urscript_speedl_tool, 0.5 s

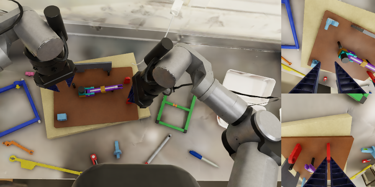R 72 788 248, -26 96 -4, 14 0 -99, 8. L -158 748 269, 3 100 -6, 85 0 52, 35. Camera 878, 13 94 32, 99 -14 0

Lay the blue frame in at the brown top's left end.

speedl(in_tool([0.000, 0.000, 0.000, 0.00, 0.00, 0.00]), a=5) # right
rq_move(255) # right
speedl(in_tool([0.018, -0.033, -0.006, 0.01, -0.04, -0.72]), a=5) # left
rq_move(166) # left
